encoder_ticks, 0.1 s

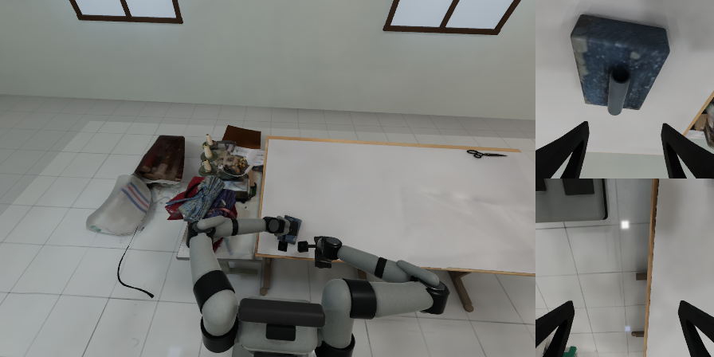R joints -54 73 -74 -141 -7 59 -58, 299 -207 246, -1 -2 -100, 100 -8 0, 89. L joints -70 25 -86 -97 -60 -11 -52, 454 -62 230, 47 -13 -87, 19 98 -4, 62. Camera -91 33 1250, 65 1 -76, 2 -100 1
1430,2883,1201,449,1974,2719,1390,89,1250,2329,1065,945,1360,1925,1456,62

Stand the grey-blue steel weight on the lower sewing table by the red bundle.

1430,2883,1201,449,1974,2719,1390,89,1247,2309,1065,969,1336,1900,1473,60
